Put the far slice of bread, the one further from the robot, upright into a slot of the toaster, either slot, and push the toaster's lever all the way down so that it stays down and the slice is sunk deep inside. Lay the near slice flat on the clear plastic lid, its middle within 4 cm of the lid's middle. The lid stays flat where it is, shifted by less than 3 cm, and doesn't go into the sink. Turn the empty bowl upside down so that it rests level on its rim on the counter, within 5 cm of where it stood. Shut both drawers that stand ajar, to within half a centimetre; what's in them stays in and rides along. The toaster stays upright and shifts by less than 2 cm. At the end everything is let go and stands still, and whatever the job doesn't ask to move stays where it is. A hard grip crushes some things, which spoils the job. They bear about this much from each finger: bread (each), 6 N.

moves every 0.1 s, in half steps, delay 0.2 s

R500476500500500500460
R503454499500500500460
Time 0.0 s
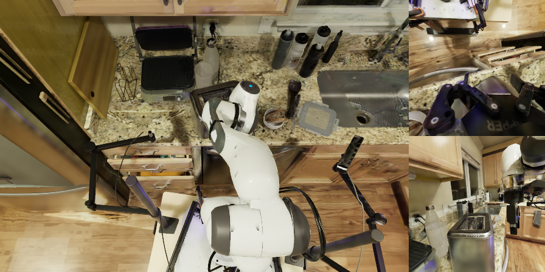C563 R513758371476597492405478520088e526651263

R505410498500500500460
R511388500498500499460
R521382527500502496464
R532392551499504493474
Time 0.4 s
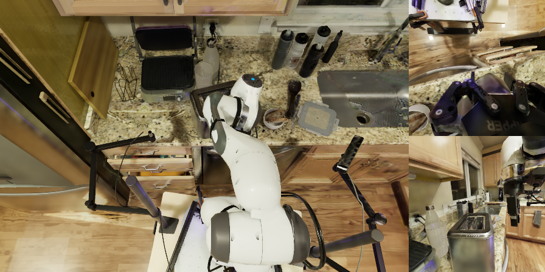C563 R514743372476597493405477520056e526652262

R545432587500508491484
R553458608500508491494
R558490622500508489500
R557496623501508487500
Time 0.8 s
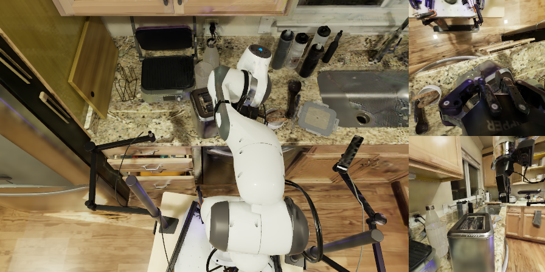C563 R522727388481598495404483524030e526650272

R557500623502508486500
R555498624501508487500
R556498625503510488500
R556498625503510488500
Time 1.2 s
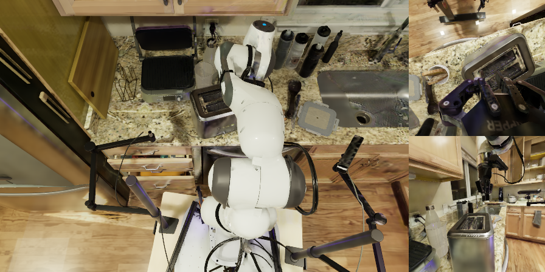C563 R534727413490599497405491529031e528649296

R554498616501508487500
R549498611500506489500
R537496580499506493500
R525496552500504496500
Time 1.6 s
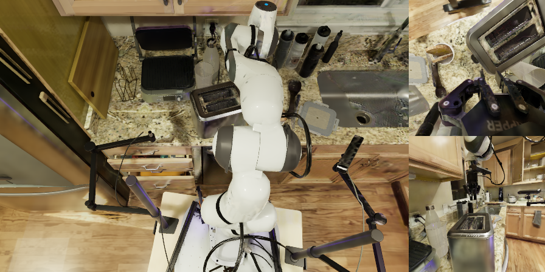C563 R545728438498600500406498535031e531653317

R510494517
R502496505
hold
hold
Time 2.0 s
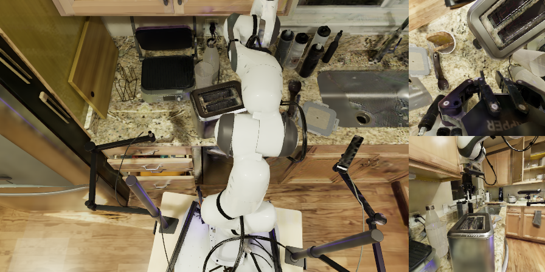C563 R548727445499600500407500536031e532657325

hold
R512510492500510500500
R522520485502518501500
R542540475504532502500
R550554465505544502500
R562568457505554502500
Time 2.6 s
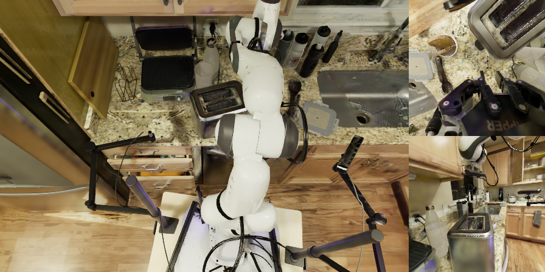C563 R553731442499600500413499549031e533656323

R566572455505560502500
R569574452505560502500
R568572454507560503500
R568572454507560503500
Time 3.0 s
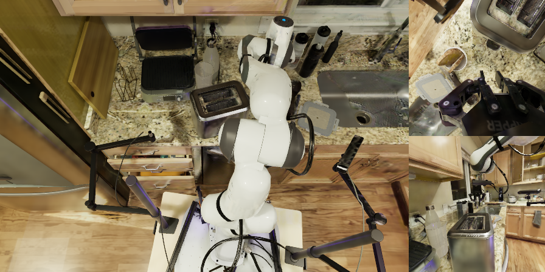C563 R567746433499600503442497581031e535654318

R568572454505560502500
R561566461505552502500
R554558467505546502500
R536540479504532502500
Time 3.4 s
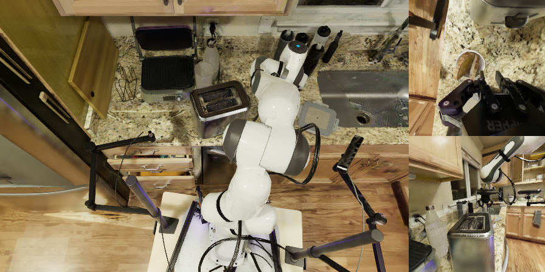C563 R582761423500600507482493598031e537653315

R526526485502520501500
R508508497502510501500
R504502500
hold
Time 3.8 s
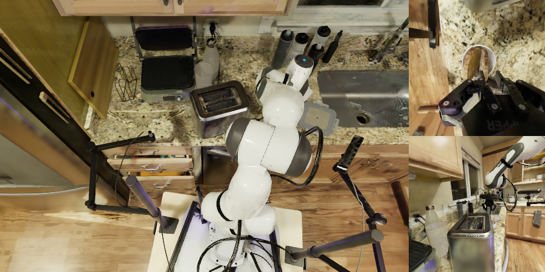C563 R587767419500600509499491600031e538653316

hold
R498520504500498500500
R498540505500496500500
R499556508502494501500
R500556509502494501500
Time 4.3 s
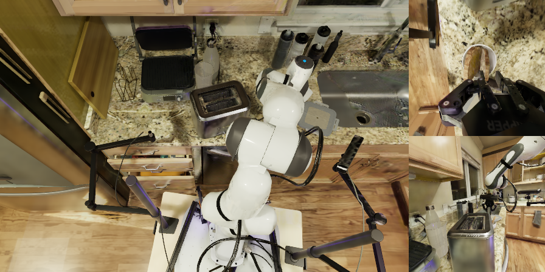C563 R587770419500600509498491600031e538654317

R500536504502496501482
R500524504500500500482
R499508502500500500484
R502502501499500502494
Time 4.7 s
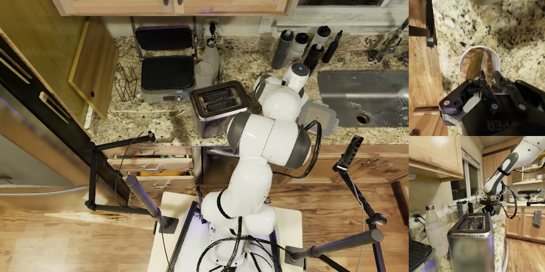C563 R587779420500600509495491599018e539656322

hold
hold
hold
hold
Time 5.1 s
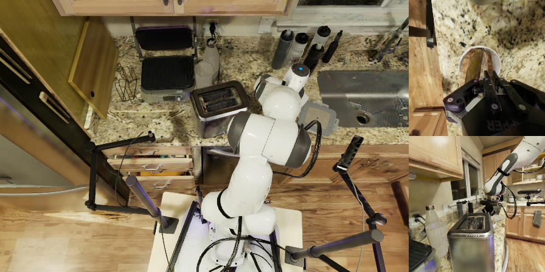C563 R587779420499600509495491599012e540656322

hold
R500476500
R500452500
R499406497
R500384496
R500374496
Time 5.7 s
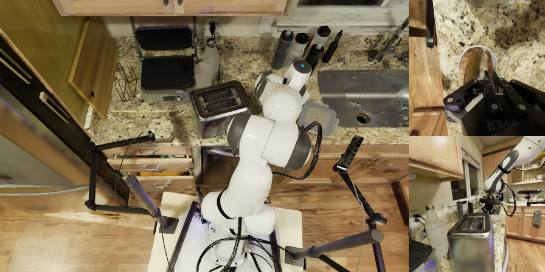C563 R587770421499600510495490599012e539655318

R500378496
R501412498
R501440498
R503480499
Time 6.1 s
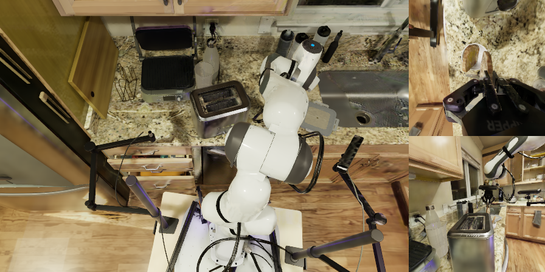C563 R587745421499600510495490599012e537651310

R501494498
hold
hold
hold
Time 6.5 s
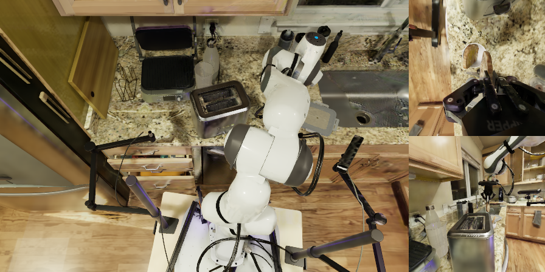C563 R587742421499600509495491599012e536651309

hold
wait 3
R492478499
R481456498
R449426493500496500500
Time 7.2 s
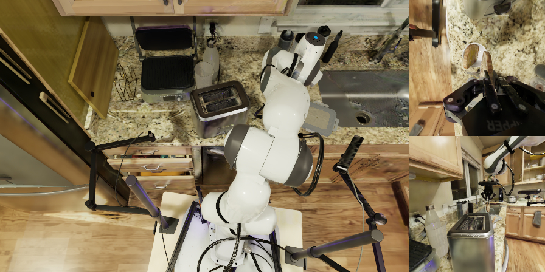C563 R587742421499600509495491599012e536651307

R423414490500494500500
R392436488498490499500
R377464486498486499500
R368496488498482499500
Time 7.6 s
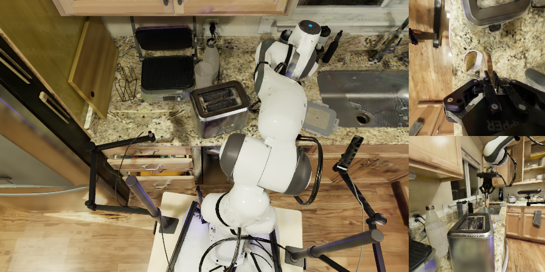C563 R572725419499600510490490599012e533649300

R369504486500482500500
R370504487500482500500
R368504488500482500500
R374504488500482500500
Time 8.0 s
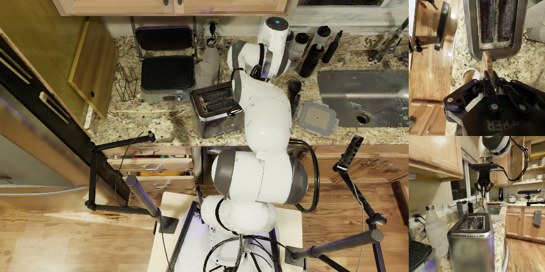C563 R544725416498600508476491597012e529648292

R383504488500484500500
R418504492500490500500
R443502495499492502500
R478500499
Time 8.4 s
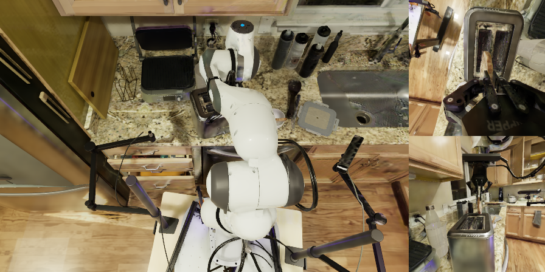C563 R520726414498600508465492593012e526648289

R493500501
hold
hold
hold
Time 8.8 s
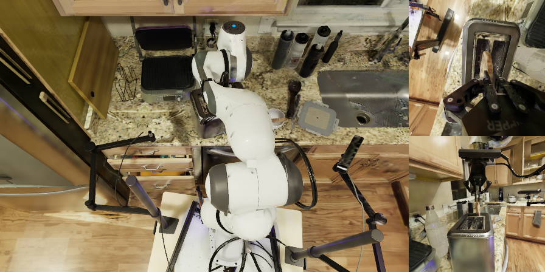C563 R517726414497600508463492593012e526648289

R500522500
R498542499
R497562501
R499564502
R500564500
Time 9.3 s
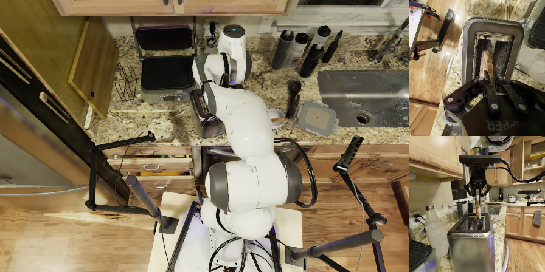C563 R517733414497600507463492593012e526648290

R500564500
R500564500
R500562500
R499540502502500501508
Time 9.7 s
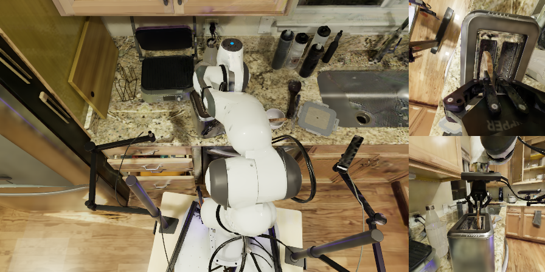C563 R517747413497600507463492593012e526648293

R497522501502500501508
R500504500500500500506
R502504496
R502504496
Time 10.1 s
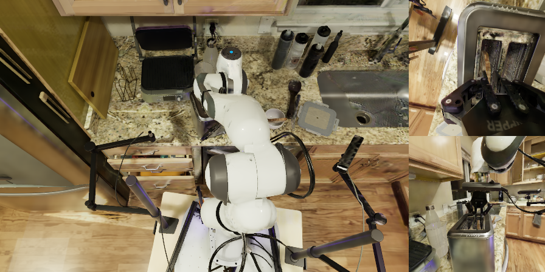C563 R517752414496600508464491593020e526648295

R502504496
R502504496
R502504496
R502504496
R502502496
R502502496
R502502496
R502502496
R502502496
R502502496
R502502496
R502502496
R502478496
R502452496
R518436508498502504480
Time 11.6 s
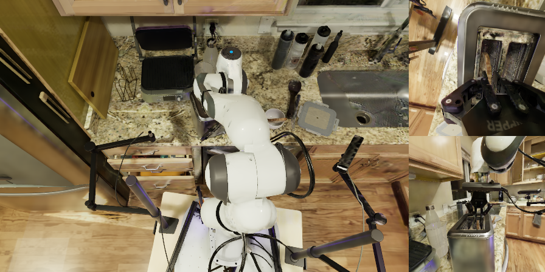C563 R517752414496600507463492593020e526648295

R534438522496502509480
R571472542489504521483
R595492557485504528493
R613502567484504532500
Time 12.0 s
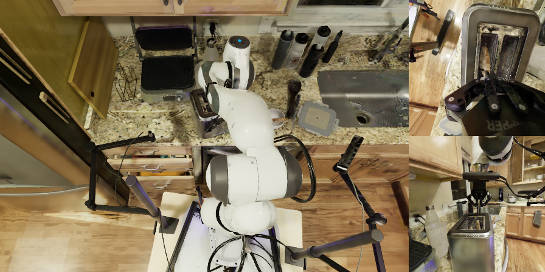C563 R525741416490599503466494594000e528649299

R609496565482504531500
R581508553484502526500
R563530545489502521500
R524568526495502511500
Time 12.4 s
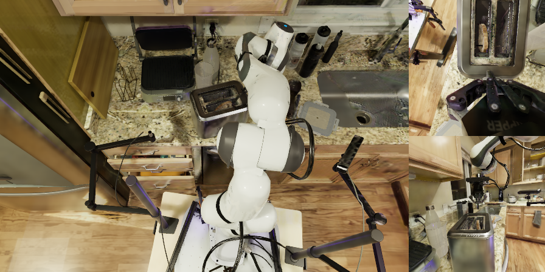C563 R548744427469594490470500595000e534654318

R503586512
R491580505
R493562506
R499544508
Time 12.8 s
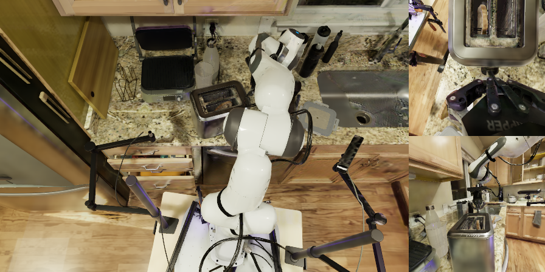C563 R551761429464592487470502595000e538660330

R499544508
R499548508
R499548508
R497542507
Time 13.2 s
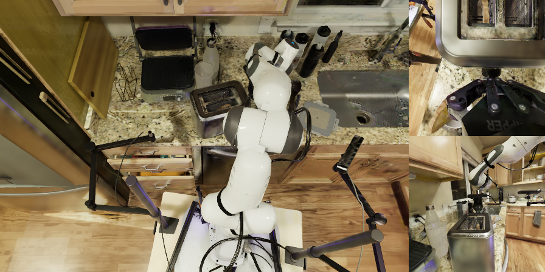C563 R551770429464592487470502595000e538662333

R497538507
R497520507
R499506506
R499496506
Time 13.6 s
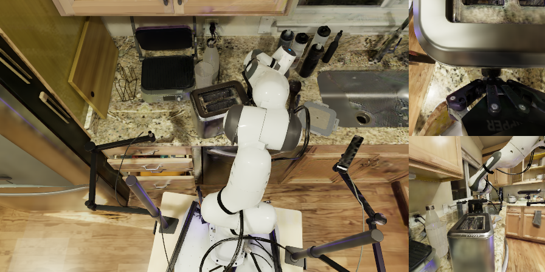C563 R550778429464592487470501595000e538664335

R499496506
R499498506
R499498506
R498498505
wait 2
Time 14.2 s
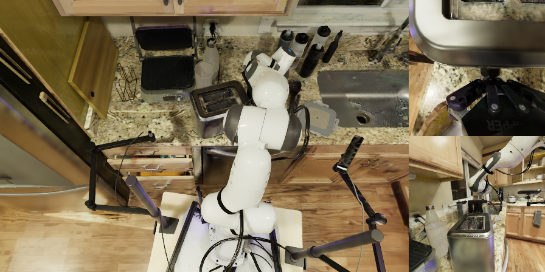C563 R550778430464593488470501596000e538664335

hold
hold
R506474501
R512448503
R528420495503502497532
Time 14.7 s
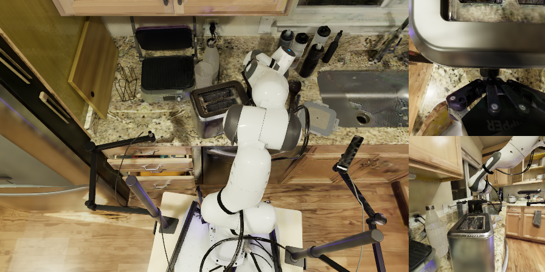C563 R550777430464593489471500596000e538663334

R541414487505506493532
R562452457515516487529
R575490434524522480520
R585520415532526472511
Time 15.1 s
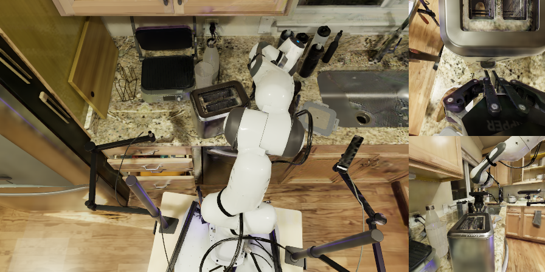C563 R559761429468595496476496597021e537658324

R584518412532526472500
R583512421529526473500
R584516423528526475500
R559510445521518481500
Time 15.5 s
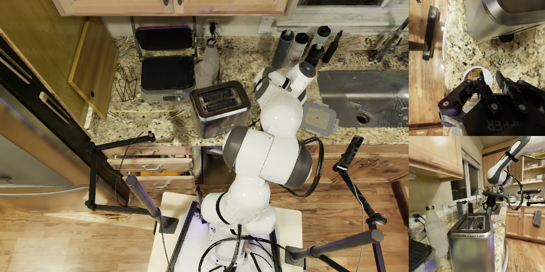C563 R577765412488597522494477597033e535650304

R537508461515512487500
R516500489507504494500
R506500496
R499496502
